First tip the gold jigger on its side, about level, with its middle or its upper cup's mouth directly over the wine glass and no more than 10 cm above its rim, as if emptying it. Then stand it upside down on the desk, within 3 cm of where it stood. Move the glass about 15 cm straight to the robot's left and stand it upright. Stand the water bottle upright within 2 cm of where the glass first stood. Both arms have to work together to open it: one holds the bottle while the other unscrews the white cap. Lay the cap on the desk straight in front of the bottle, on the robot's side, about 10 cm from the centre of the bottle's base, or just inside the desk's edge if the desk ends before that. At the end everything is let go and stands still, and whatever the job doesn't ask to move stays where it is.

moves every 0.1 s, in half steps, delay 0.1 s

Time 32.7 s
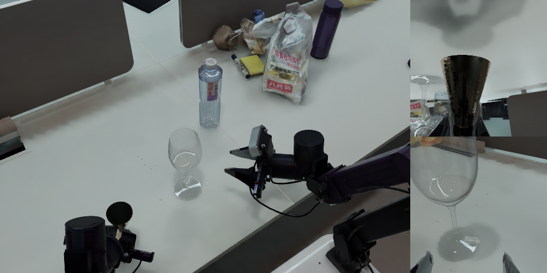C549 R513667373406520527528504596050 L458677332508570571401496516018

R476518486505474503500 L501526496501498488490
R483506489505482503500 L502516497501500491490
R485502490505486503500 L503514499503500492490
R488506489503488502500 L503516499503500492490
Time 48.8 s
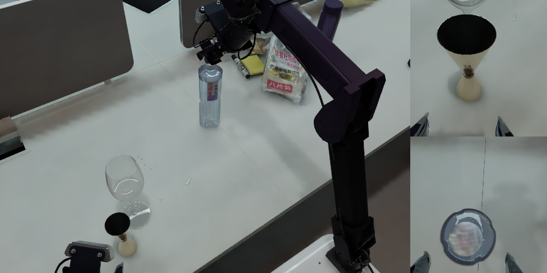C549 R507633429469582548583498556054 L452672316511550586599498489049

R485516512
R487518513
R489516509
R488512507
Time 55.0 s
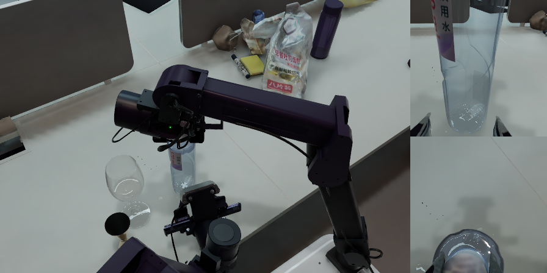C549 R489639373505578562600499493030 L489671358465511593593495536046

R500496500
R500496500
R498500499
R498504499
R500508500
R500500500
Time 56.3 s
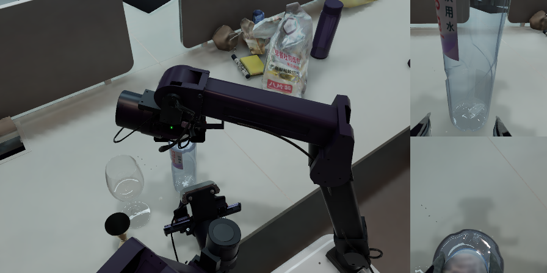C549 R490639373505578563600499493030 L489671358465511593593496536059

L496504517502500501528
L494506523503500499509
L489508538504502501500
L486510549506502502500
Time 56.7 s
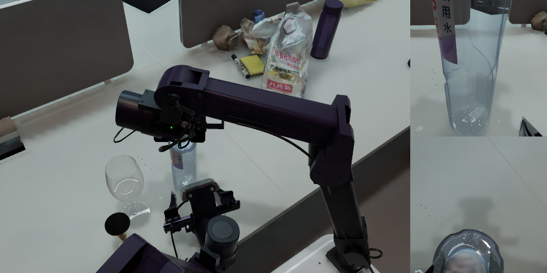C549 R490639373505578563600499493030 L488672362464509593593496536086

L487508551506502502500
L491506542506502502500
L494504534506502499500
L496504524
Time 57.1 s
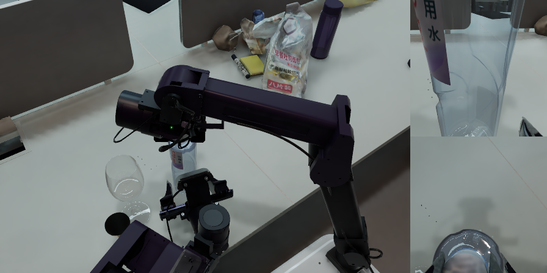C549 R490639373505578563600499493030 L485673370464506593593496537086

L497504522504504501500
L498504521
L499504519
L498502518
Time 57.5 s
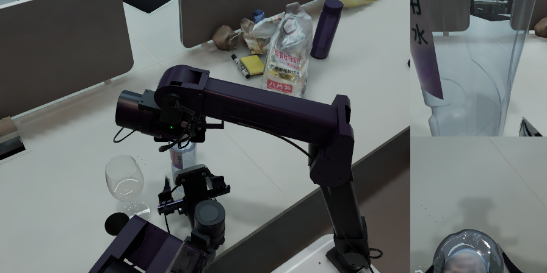C549 R489639373505578563600499493030 L484674373464505593593496536086

L498504518
L498506518503502499500
L501506513
L503502507
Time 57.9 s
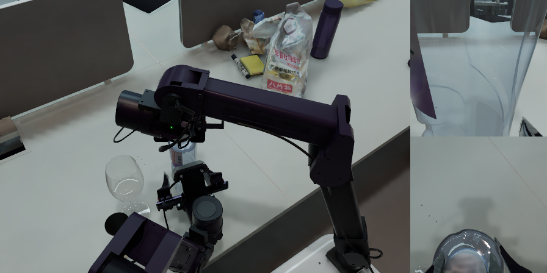C549 R489639373505578563600499493030 L483675375464504593593496536086

L504500505
L502500504
L502500504
L502502504
hold
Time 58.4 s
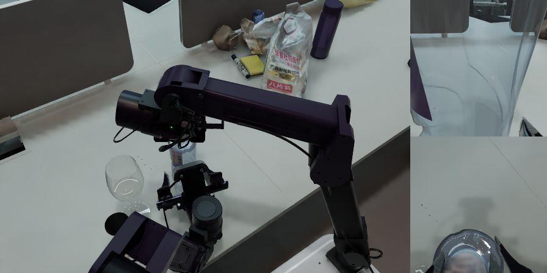C549 R489639373505578562600499493030 L483675376465504593593496535086

hold
hold
hold
L500500500500500500460
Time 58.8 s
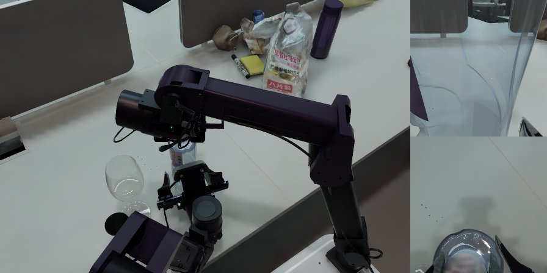C549 R489639373505578562600499493030 L484675376465504594594495535086

L500500500500500500460
L500500500500500500460
L500500500500500500460
L498500499500498500460
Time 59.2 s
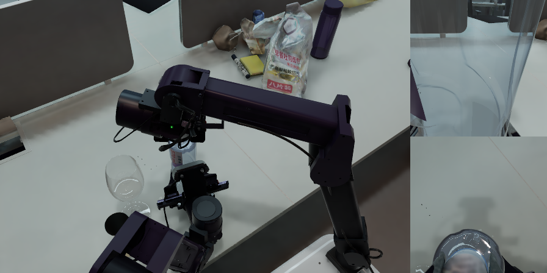C549 R489639373504578562600500493030 L484675376465504594594495535057

L498500499500498500460
R498500499501490498490
R497500501503478499490
R496500499501466498490
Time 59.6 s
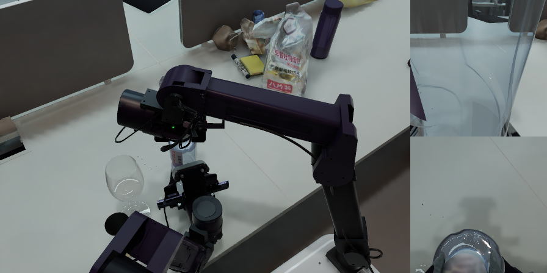C549 R490639373501578563600500498030 L484675376465504594594496535057

R493500500501458498490
R493500500501452498490
R491500499501452498490
R491500499501452496490
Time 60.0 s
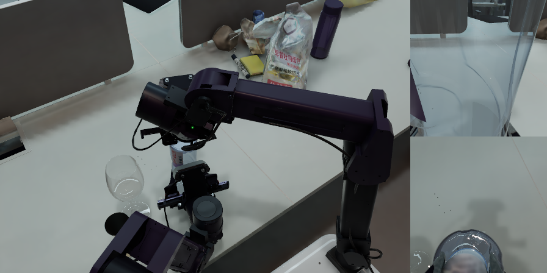C549 R489639374484578561597501525030 L484675376465504594594496535057

R491500499502452497490
R492498497501452498490
R492498497501452498490
R494500498501452498490
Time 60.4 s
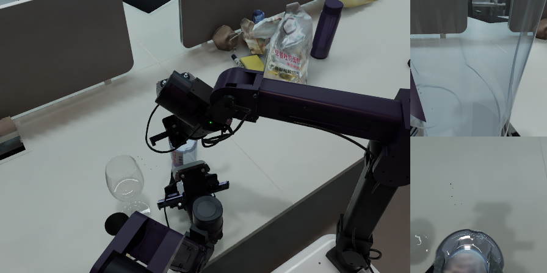C549 R488639373467578553585500552030 L484675376465504594594496535057

R494498498501452498490
R494498498503454499490
R494498498503454499490
R494498498503452499490
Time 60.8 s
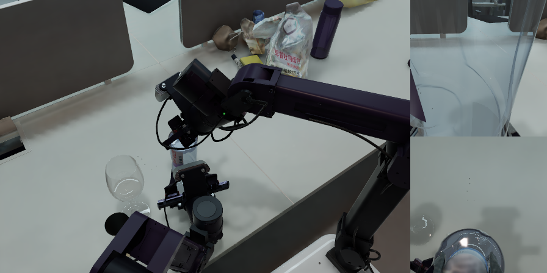C549 R487639373454578542567500574030 L484675376465504594594496535057

R495498497503452499490
R497496498503452499490
R497496498503454499490
R497496498503454499490
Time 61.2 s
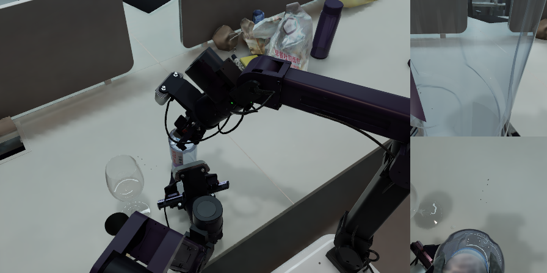C549 R487638373443578527542500591030 L484675376465504594594496535057

R498498496501452498490
R501510496501452496490
R502514494499452494490
R503514492499452494490
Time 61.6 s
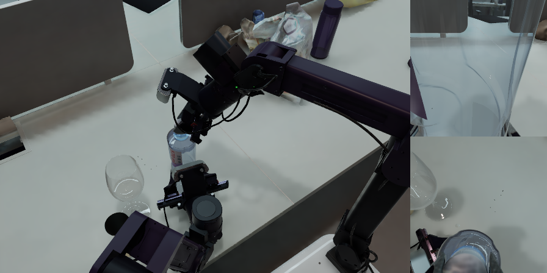C549 R486636373436576511515498599030 L484675376465504594593494535057

R503514492499452494490
R503514492497452493490
R502514489496452495490
R503514488496452495490
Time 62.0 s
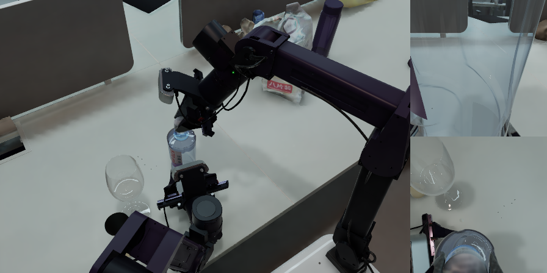C549 R485635373436577494487497599030 L484675376465504594593495535057

R503512488496452495490
R505506489497452498490
R506500487497454501490
R505500486496468499490
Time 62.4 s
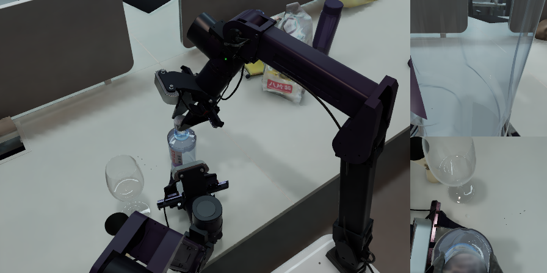C549 R485635373442579480460494591030 L484675376465504594593495535057

R502498482494476501490
R498492484493480503490
R497490486492478504490
R498492484493480503490
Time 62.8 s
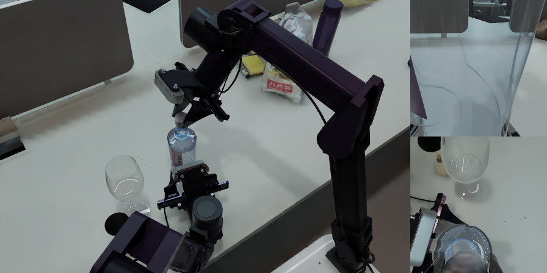C549 R486632373444579475449491585030 L484675376465504593593495535057

R500498486492486502490
R497502486492492502490
R496504488489496502490
R496504488489496502490
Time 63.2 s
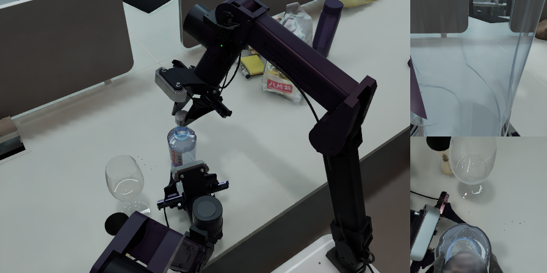C549 R486631372445579473445490583030 L484675376465504593593495535057

R496504488489496502490
R495506489490498500490
R497506493493498500490
R499502494
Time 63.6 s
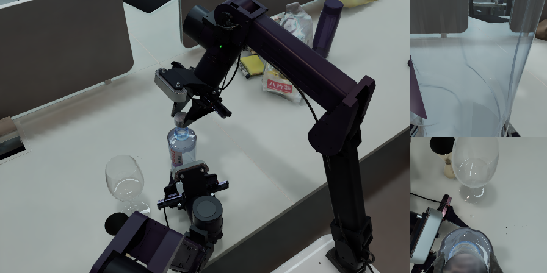C549 R485632371445578470444492582030 L484675376465504593593495535057

hold
hold
hold
hold
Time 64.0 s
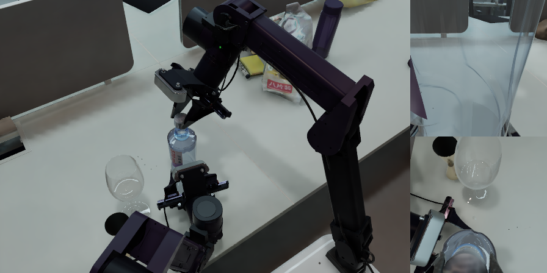C549 R485632371445577469444493582030 L484675376465504593593495535057

L502500501500502500525
L502500501500502500525
L502500501500500500521
hold
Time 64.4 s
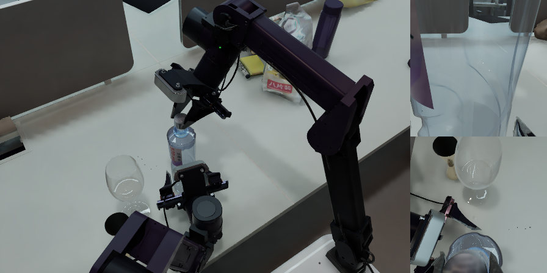C549 R485632371445577468444493582030 L483675376465504593593496536080

hold
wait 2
R511500483498504499490 L509496477497500498500
R522500467498510499490 L516494451494500498500
R528500459500512500490 L519490433492502497500
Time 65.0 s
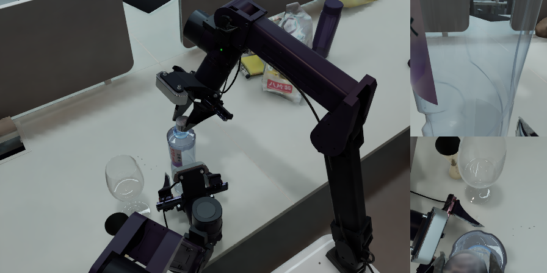C549 R488633368445577468445496584030 L484675372465506593593497536081

R526506462503514502490 L516486426493504496500
R523514470503514499490 L509490434493504496500
R517528478503514499490 L502492433493508496500
R516540480503514499490 L498494428492512497500
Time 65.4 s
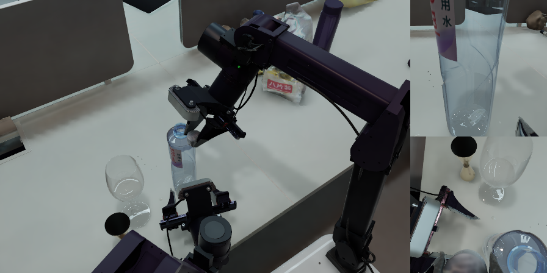C549 R493636359443577471451497587030 L488673358470511595595497531081

R516548484504514498490 L496494427494512498500
R512554489504516501490 L496494427494514498500
R509562494504516501490 L497496426495518497500
R505564496504516501490 L495496429497518498500
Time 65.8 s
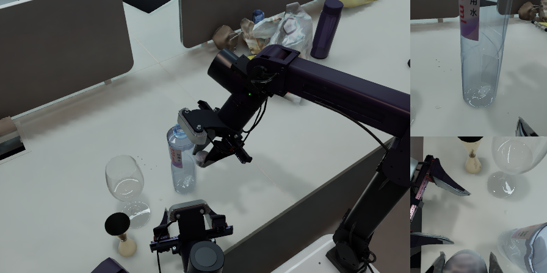C549 R497647355442578475458499591030 L486671344479515597598497522081

R501566498504516501490 L495498436497516498500
R500568500504516501490 L495496443497514498500
R499570502504516501490 L495496446497514498500
R497570501503516502490 L496502466498508499500
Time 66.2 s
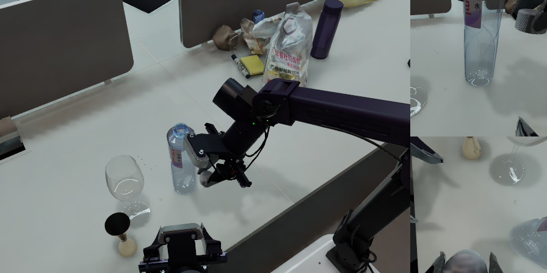C549 R499662352442578479466500594030 L485670333488517598599496512081

R496570502505518503490 L499504487
R496570502505518503490
R494568505505516503490
R493562507505512503490
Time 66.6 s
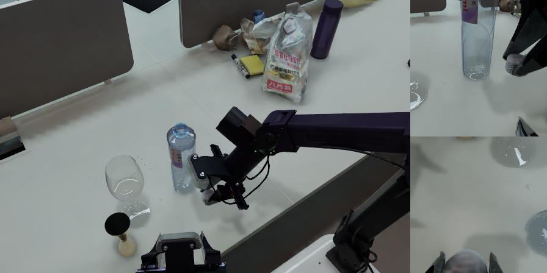C549 R500676351440578484474500597030 L486671331490517598599497511081

R492556509506510502490
R493544507504508501490
R494534508503508502490
R494530508503506502490
